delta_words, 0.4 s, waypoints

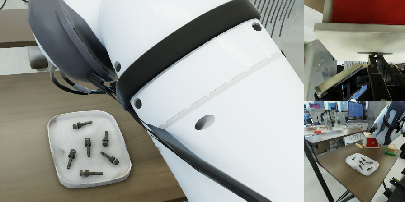R 222 562 879, 35 58 74, -91 2 42, 11. Camera 690, 9 63 77, 99 -15 0

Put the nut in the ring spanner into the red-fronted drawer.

R right 2 down 1 away 3 tipaway 1 close 11
